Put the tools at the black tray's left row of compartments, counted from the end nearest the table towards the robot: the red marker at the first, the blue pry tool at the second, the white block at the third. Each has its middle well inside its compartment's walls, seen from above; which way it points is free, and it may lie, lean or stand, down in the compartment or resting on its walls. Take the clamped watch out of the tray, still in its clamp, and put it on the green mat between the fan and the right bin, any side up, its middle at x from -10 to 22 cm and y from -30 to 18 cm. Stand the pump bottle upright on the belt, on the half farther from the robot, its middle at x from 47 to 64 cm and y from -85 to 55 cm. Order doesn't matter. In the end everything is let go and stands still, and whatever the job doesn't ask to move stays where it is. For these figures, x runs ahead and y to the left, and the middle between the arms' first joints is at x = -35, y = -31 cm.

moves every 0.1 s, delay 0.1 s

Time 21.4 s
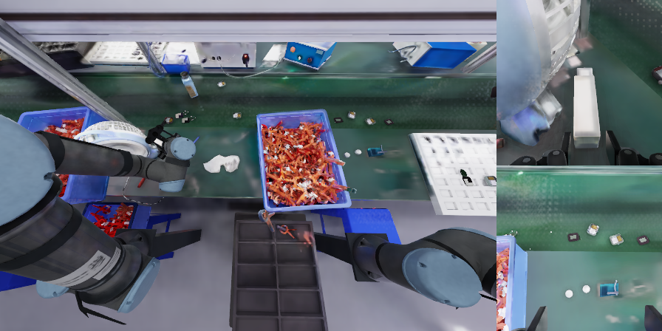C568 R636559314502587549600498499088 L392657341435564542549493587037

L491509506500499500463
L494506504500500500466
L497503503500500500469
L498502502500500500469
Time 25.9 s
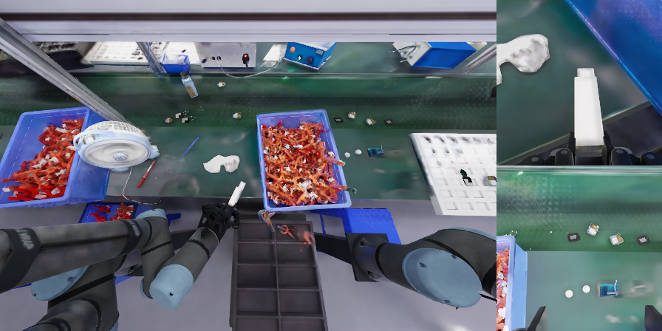C568 R636559314502587549600498499088 L483651265533572561589497455026

L512505417500526500490
L506503445500517500490
L503502468500510500490
L501501484500505501490
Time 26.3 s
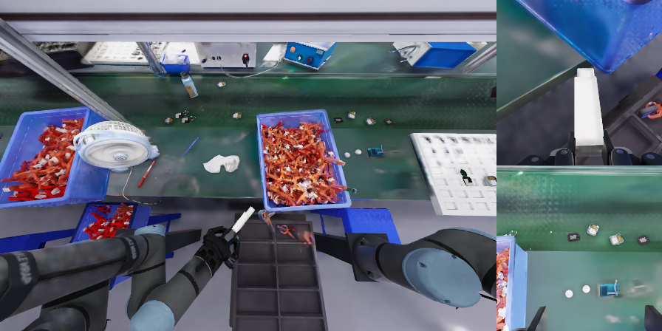C568 R636559314502587549600498499088 L487652243546572551577496436026

L500501493
L500501497
hold
hold
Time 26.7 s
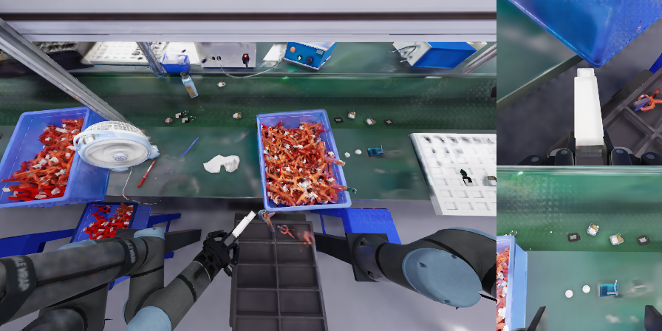C568 R636559314502587549600498499088 L487652241547573550575497434026

L503502498500501500490
L509508493500505500490
L518517484500510500490
L528530472500516500490
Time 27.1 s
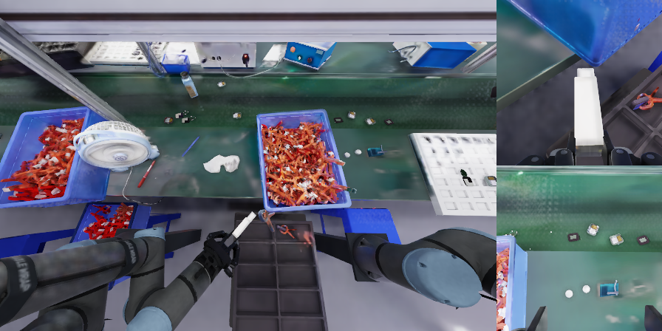C568 R636559314502587549600498499088 L487653240548573549574497432026

L535542460500522500490
L538554448500528499490
L537564438500533499490
L532572429501536498490
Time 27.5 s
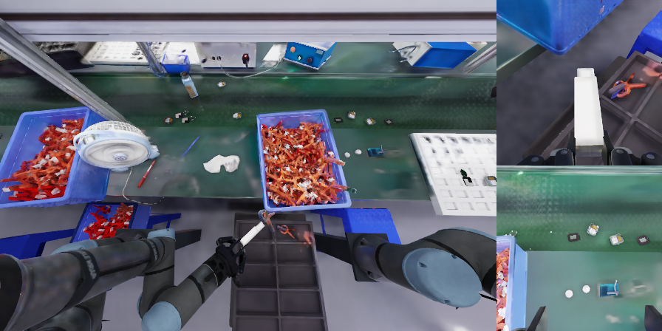C568 R636559314502587549600498499088 L495662231556573540561497421026

L523577423502538497490
L512578420503539497490
L500576420503538496490
L489571424503535496490
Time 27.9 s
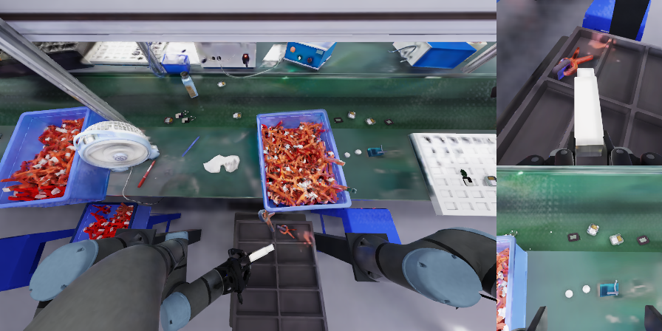C568 R636559314502587549600498499088 L502679213567571522534497406026

L482562432503531495490
L479551444503526495490
L481537459502519496490
L486524474502513497490
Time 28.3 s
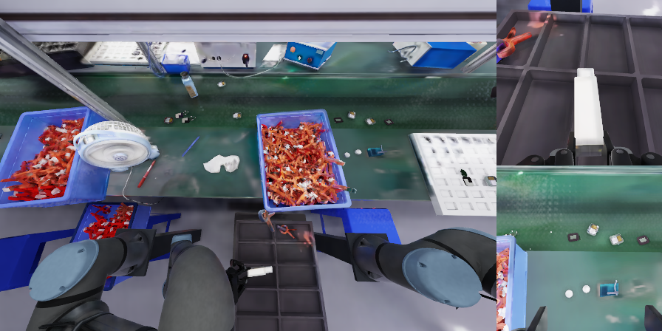C568 R636559314502587549600498499088 L499695197573568505507499400026

L491514485501507499490
L495507493501504499490
L497504497
L499502499
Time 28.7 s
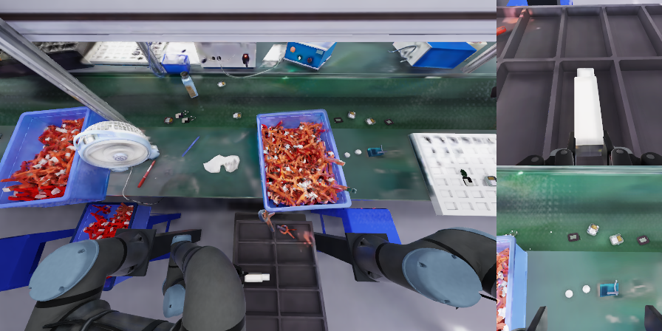C568 R636559314502587549600498499088 L497699192574567499499500400026

hold
hold
hold
hold
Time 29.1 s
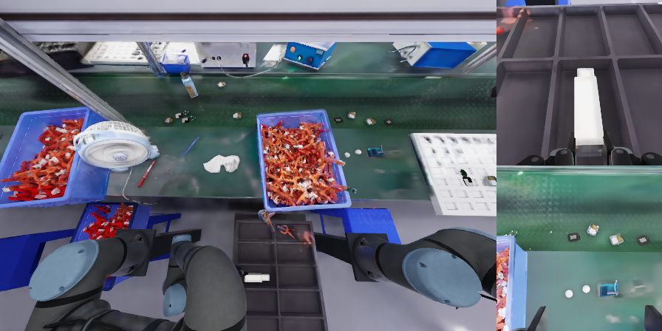C568 R636559314502587549600498499088 L496699191574567499498500400026

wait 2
L500506500
L500512500
L500518500
L500521500
L500518500
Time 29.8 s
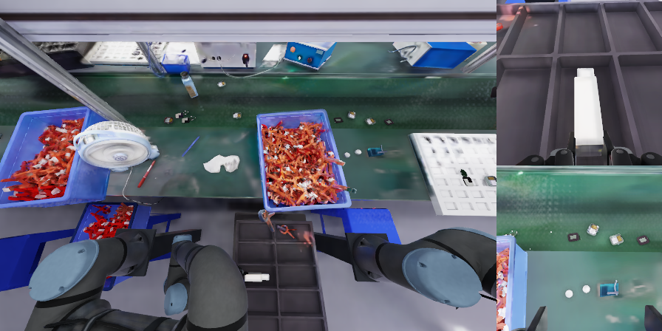C568 R636559314502587549600498499088 L496702191575567499498500400026

L500514500
L499509500500500500516
L499505500500500500516
L499502500500500500516
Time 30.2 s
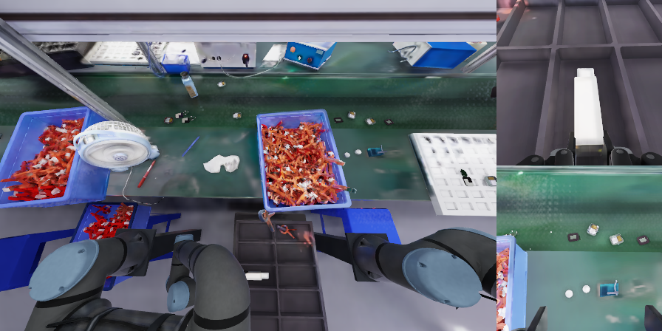C568 R636559314502587549600498499088 L496705191575567499498500400026

L500500500500500500516
L499492500500500501516
L499484501
L503470505507501503500
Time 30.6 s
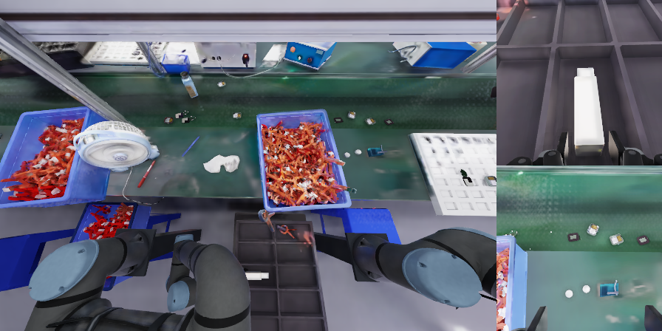C568 R636559314502587549600498499088 L496705191574567499498500400042

L509459509514503505500
L509464508514503505500
L507473506511503504500
L503483503507502502500
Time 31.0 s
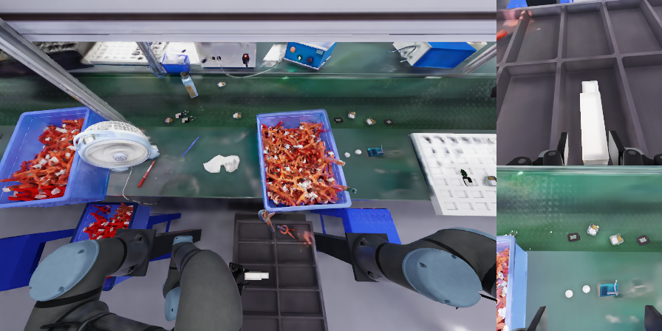C568 R636559314502587549600498499088 L498698193572569503497508400042

L501491501504501501500
L500495500
L500497500
hold
